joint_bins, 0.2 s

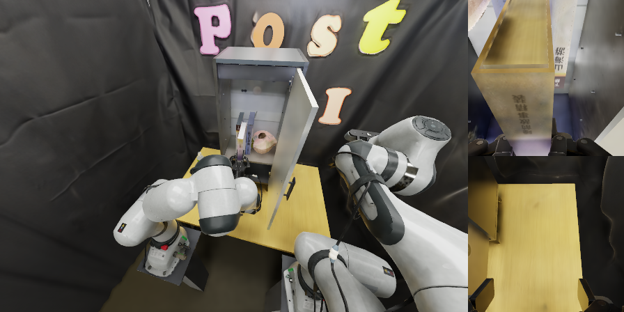R joints -7 -63 -6 -159 0 123 -10, 348 -390 572, 47 0 -88, -1 -100 -1, 89. L joints -94 46 36 -141 104 72 -9, 473 80 459, 75 6 66, -8 100 0, 31. Camera -192 -57 1061, 70 19 -69, 25 -97 0

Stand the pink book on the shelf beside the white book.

128 128 128 128 128 128 128 255 134 128 131 132 136 134 129 0
